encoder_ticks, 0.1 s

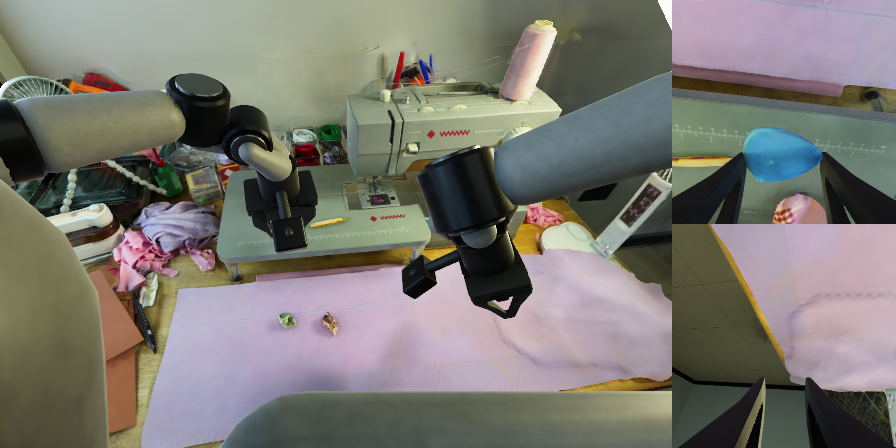R joints -94 34 -101 -126 25 86 -58, 299 -167 151, -17 -47 -86, 98 -11 -14, 25. L joints -61 59 -63 -112 -30 -31 -73, 448 142 142, 8 1 -100, -24 97 -1, 47. Torso joints 560. Base. Camera 65 60 545, 70 0 -72, 0 -100 0
978,2439,895,620,2329,3031,1391,25,1350,2715,1332,776,1709,1694,1217,47,560,0,0,2048

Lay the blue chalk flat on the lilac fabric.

978,2439,895,620,2329,3031,1391,26,1416,2721,1388,738,1696,1633,1201,40,560,0,0,2048
